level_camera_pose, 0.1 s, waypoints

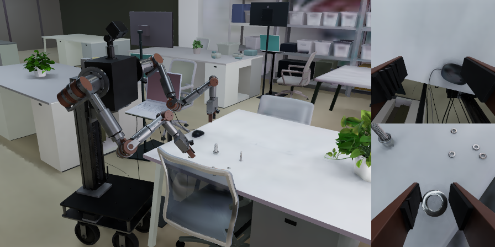R 38 807 1703, 61 79 3, 6 -1 -100, 37. L 188 765 2195, 0 100 -1, -35 0 -94, 72. Camera 875, 0 34 94, 100 0 0
R510702676561579503506499400037 L547691799500600499465500406072

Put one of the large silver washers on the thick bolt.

R514694680562579503506500400031 L548691799501600499465500406072
